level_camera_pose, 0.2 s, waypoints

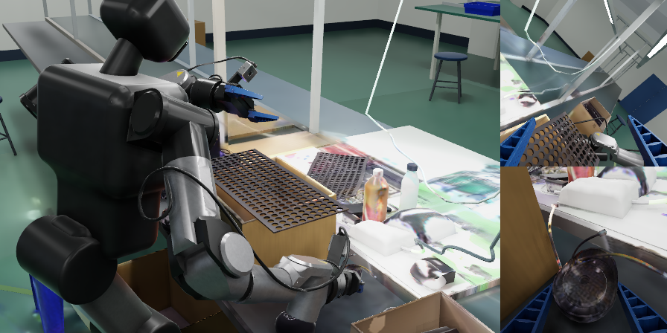R 231 802 1224, 39 43 82, 90 -1 -43, 66. L 41 430 1438, 82 0 -57, -41 -70 -59, 100. Camera 844, 0 38 92, 100 0 0
R558701556539543582590499457066 L510608610582500443459430441100

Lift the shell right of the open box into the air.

R558700555539543582590499457025 L510608610582500443459430441101
